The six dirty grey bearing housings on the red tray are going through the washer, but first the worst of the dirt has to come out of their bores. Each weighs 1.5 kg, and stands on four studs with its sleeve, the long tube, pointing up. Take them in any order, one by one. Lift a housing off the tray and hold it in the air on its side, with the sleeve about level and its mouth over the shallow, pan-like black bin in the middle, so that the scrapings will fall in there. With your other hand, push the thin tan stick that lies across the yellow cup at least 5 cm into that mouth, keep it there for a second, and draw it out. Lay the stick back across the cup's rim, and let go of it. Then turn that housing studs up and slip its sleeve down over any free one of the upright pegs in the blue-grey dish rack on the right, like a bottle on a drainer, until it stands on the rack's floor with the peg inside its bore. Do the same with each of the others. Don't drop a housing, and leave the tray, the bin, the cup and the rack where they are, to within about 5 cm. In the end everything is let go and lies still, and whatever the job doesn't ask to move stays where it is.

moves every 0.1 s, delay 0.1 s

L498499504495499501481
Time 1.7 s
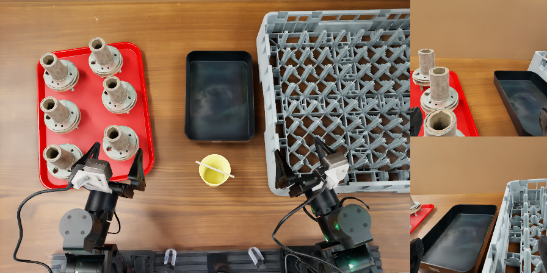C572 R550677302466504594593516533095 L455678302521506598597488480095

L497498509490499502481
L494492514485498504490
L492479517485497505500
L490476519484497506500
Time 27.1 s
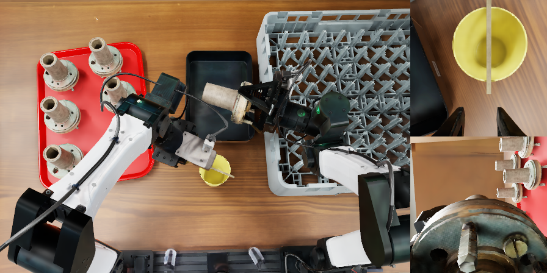C572 R519673327406502534501600497093 L494698302540591492460509409028

L502495499
L502496499
L502497499
hold
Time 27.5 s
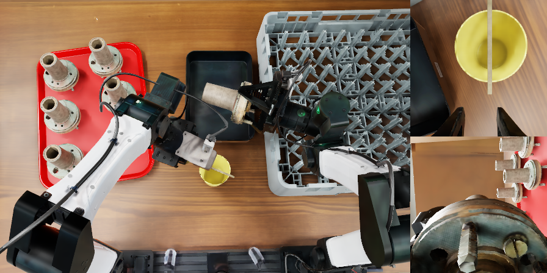C572 R519673327406502534501600497093 L494697302541591492460510409028

hold
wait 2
L502509498497499501500
L503516496494499502500
L503517495494499502500
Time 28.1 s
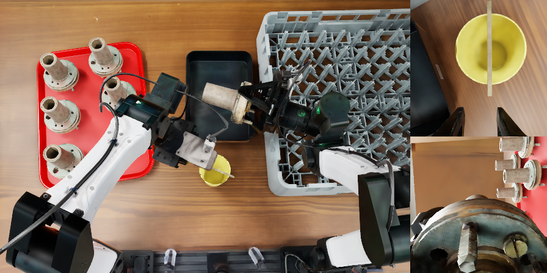C572 R519673327406502534501600497093 L495697301542590492460511409028

L502522496493499503500
L502524496492499504500
L501526495491499504500
L500523495492498504500
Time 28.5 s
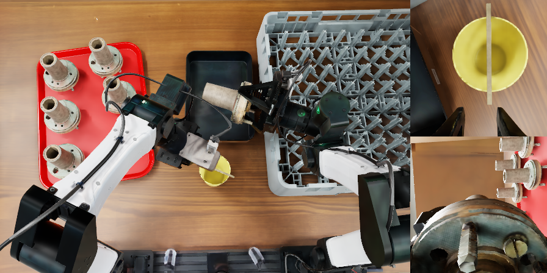C572 R519673327406502534501600497093 L496699301541590489460507409028

L500521496494498503500
L500521496494498503500
L498523495492499504500
L497525493491499505500
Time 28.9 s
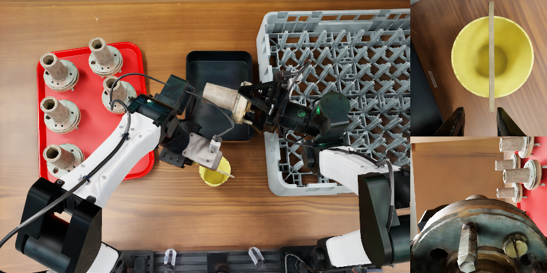C572 R519673327406502534501600497093 L497702301541591488460506409028

L498521494493499504500
L498516494495499503500
L497514495495499503500
L497514495495499503500
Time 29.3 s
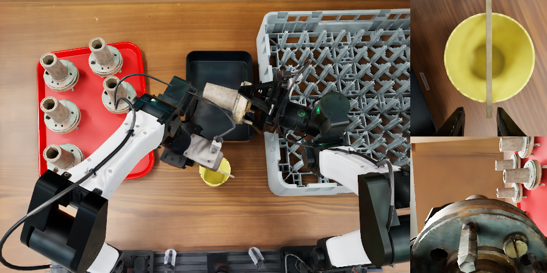C572 R519673327406502534501600497093 L497704301539591485460502408028

L497514496496499503500
L497514496495499503500
L497512496496499502500
L497509496497499502500
L498504498
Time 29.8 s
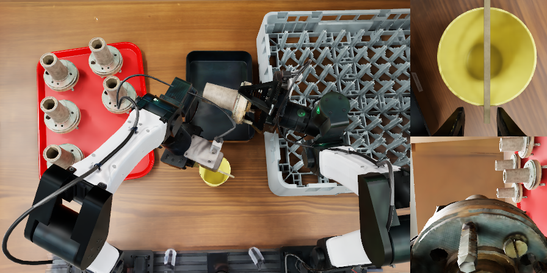C572 R519673327406502534501600497093 L497707300538591482460499408028

L499502499
hold
hold
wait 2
L499500501501500500473
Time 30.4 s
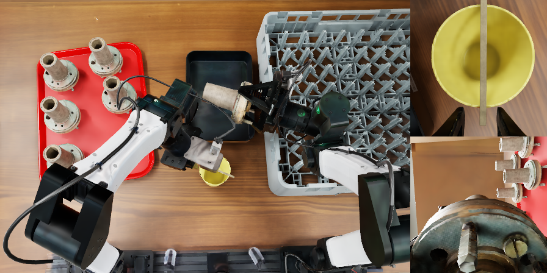C572 R519673327406502534501600497093 L497707299538591481461497408028

L499500501501500500473
L499500500500500500492
hold
hold
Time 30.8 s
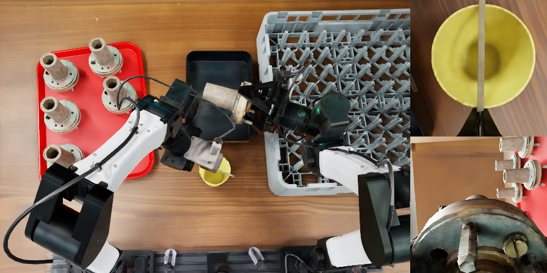C572 R519673327406502534501600497093 L497707299538591482461498408004

hold
L499491501503500499498
L499483501505500498498
L496471503509500496498
L493461506512500495498
L484461512511500495498
L473467519508499497498
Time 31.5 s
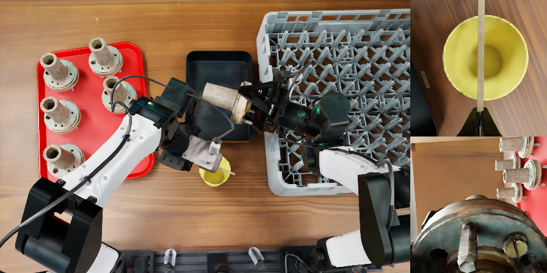C572 R519673327406502534501600497093 L496701300540591487461504408004

L472471525507499498498
L473468530509501497498
L472468530510502497498
L469469531509501497498
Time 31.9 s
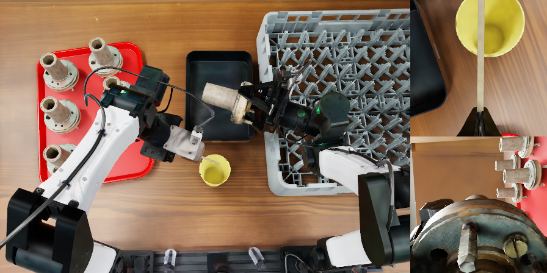C572 R519673327406502534501600497093 L486695305541591491465507407004

L480477523508502497498
L482479524507502497498
L480478526506502497498
L474473533507500497498
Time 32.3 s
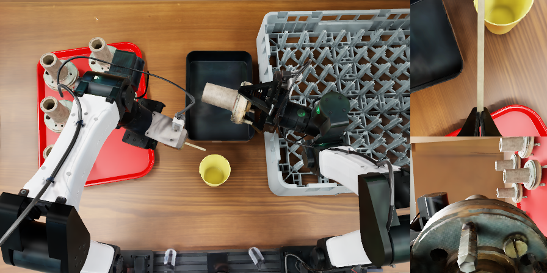C572 R519673327406502534501600497093 L478689311541591496466511407004

L480472538509500496498
L486472541511500496498
L491473541510500496498
L494479528507501496498
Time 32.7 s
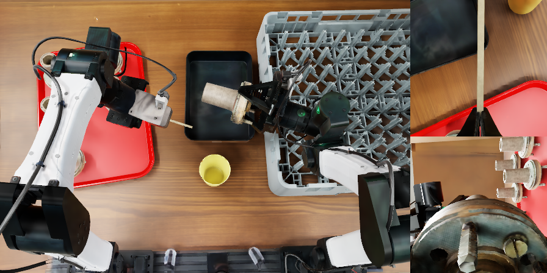C572 R519673327406502534501600497093 L471683323542590503468518407004

L501482526507500496498
L506484524506500496498
L509484525506500496498
L509485523505499496498
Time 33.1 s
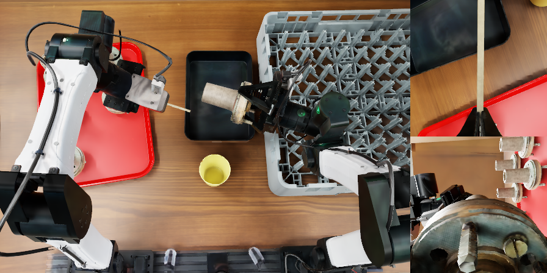C572 R519673327406502534501600497093 L470680331544590508469524408004

L509486520505499496498
L509487516505499496498
L509487514504499496498
L509487514504499497498
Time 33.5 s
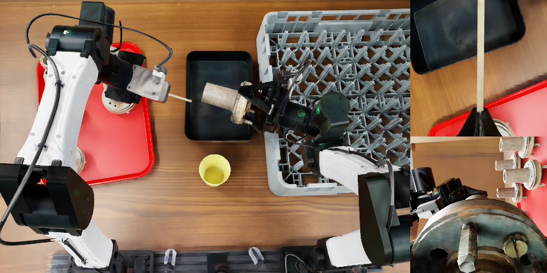C572 R519673327406502534501600497093 L471679335545589511470527408004

L509488514504499497498
L509488514504500497498
L509488514504500497498
L508489512504500497498
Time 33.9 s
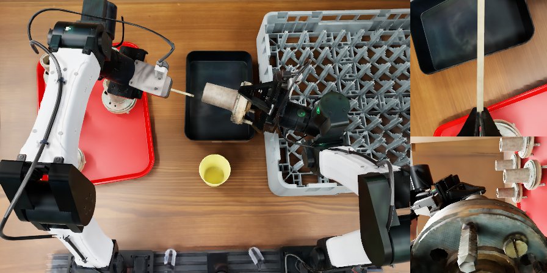C572 R519673327406502534501600497093 L472678338545588513471528409004

L507490508503500497498
L506490507503500497498
L506490507503500497498
L506490506503500497498
L505490506503500497498
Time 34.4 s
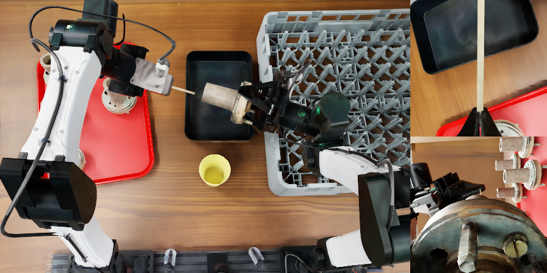C572 R519673327406502534501600497093 L473677339545588514471529409004

L505492505502500498498
L503495503
L502498501
hold
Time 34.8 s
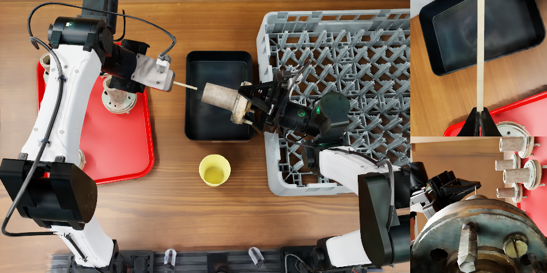C572 R519673327406502534501600497093 L474675341547587516472532409004

hold
hold
L507501498
L514502495
L525502491
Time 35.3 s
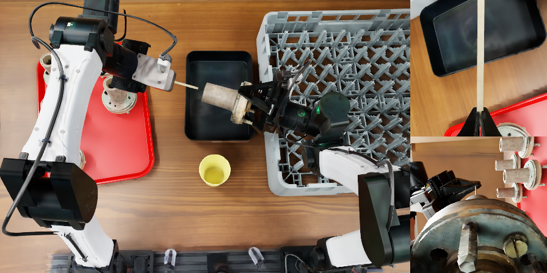C572 R519673327406502534501600497093 L475675341547586516472533410004

L528504486
L519503485497498501498
L513500486498497502498
L509497488500497502498
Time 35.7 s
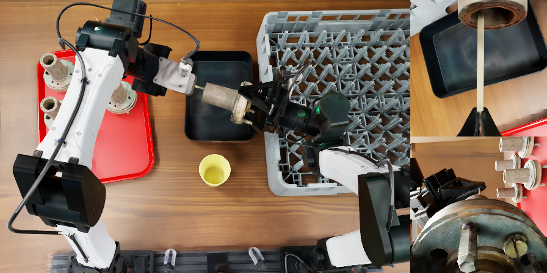C572 R519673327406502534501600497093 L486677339549586514470531410004

L510496488501497502498
L508495488501497502498
L504495489501497502498
L502496490501498503498
